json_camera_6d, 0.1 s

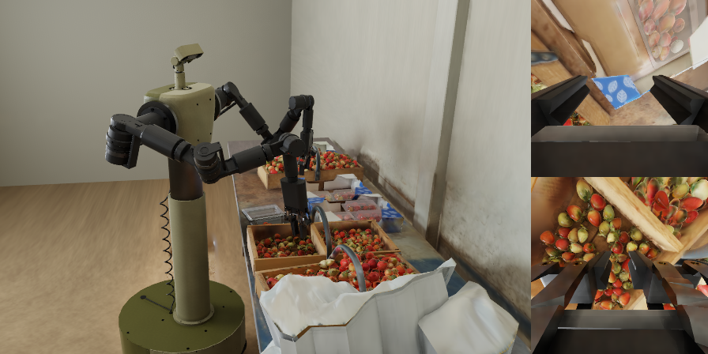R 121 196 1657, 14 92 36, 70 16 -69, 23. L 183 -22 2218, -4 94 35, -34 32 -89, 78. Camera 857, 0 -94 -34
{"right": {"position": [0.121, 0.196, 1.657], "rotation": [0.696, -0.349, 0.627, 0.704, 0.160, -0.692], "gripper": 0.023}, "left": {"position": [0.183, -0.022, 2.218], "rotation": [0.941, 0.150, -0.304, -0.337, 0.318, -0.886], "gripper": 0.078}}

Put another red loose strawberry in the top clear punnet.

{"right": {"position": [0.119, 0.203, 1.662], "rotation": [0.754, -0.330, 0.569, 0.642, 0.183, -0.745], "gripper": 0.032}, "left": {"position": [0.182, -0.022, 2.220], "rotation": [0.941, 0.151, -0.303, -0.336, 0.318, -0.886], "gripper": 0.078}}
